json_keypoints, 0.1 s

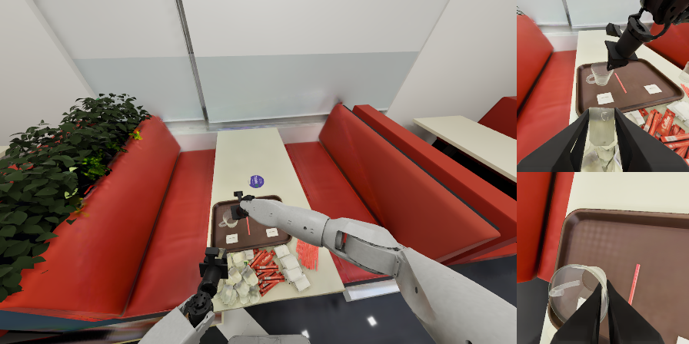R 630 169 76, 31 35 -88, 33 -91 -24, 7. L 417 214 144, 91 -7 -41, -8 -100 0, 38. Base. Camera 159 61 847, 72 -1 -70, -1 -100 0
{"right": {"points": [592.9, 126.4, 181.7, 625.9, 180.9, 79.1, 635.0, 156.2, 72.5]}, "left": {"points": [307.4, 222.0, 193.0, 414.3, 184.5, 143.9, 418.8, 242.6, 143.8]}, "base": [0.0, 0.0, 0.000]}

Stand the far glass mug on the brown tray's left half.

{"right": {"points": [592.7, 125.4, 177.6, 626.7, 176.4, 73.9, 633.4, 158.1, 69.1]}, "left": {"points": [307.3, 221.8, 193.1, 414.5, 189.6, 143.8, 418.2, 237.1, 143.8]}}
